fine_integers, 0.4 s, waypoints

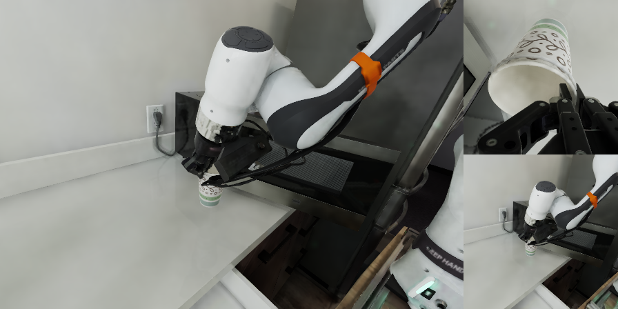R 458 368 176, 45 -10 -89, -17 96 -20, 9. Camera 61 602 449, 70 -58 -42, -59 -80 12
45793,36775,17566,-2986,26648,-2136,885

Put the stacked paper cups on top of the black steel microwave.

45927,36926,17560,-2986,26648,-2136,920
